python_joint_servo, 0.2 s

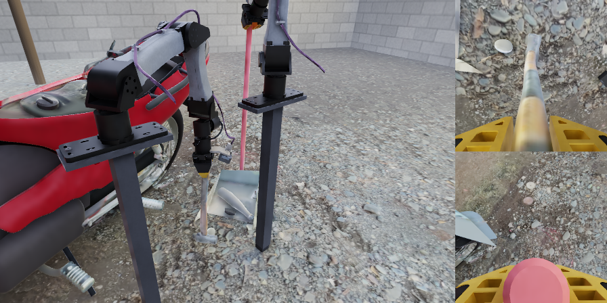R joints -38 92 68 -19 -13 -11, 379 -475 779, 70 -26 -67, -35 -94 -1, 23. L joints -60 166 89 -21 6 72, 165 -85 326, -16 7 -98, -74 65 16, 22. Camera -531 367 853, 69 -55 -47, -62 -78 0
right.servo_j([-0.655, 1.610, 1.188, -0.331, -0.228, -0.190])
right.gripper.move(0.023)
left.servo_j([-1.045, 2.892, 1.547, -0.364, 0.107, 1.250])
left.gripper.move(0.022)

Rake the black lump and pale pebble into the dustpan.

right.gripper.move(0.000)
left.servo_j([-1.042, 2.924, 1.578, -0.363, 0.105, 1.252])
left.gripper.move(0.000)
